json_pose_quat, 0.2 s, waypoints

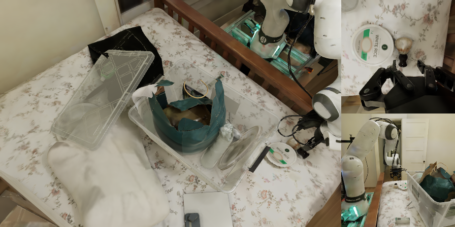R 300 493 96, 0 -1 -100, -100 8 0, 60. Camera 1008 339 1123, -30 -33 -89, -74 67 0
{"arm": {"position": [0.300, 0.493, 0.096], "rotation": [0.001, 0.679, -0.734, 0.003], "gripper": 0.060}}

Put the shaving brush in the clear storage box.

{"arm": {"position": [0.302, 0.500, 0.058], "rotation": [0.002, 0.675, -0.738, 0.000]}}
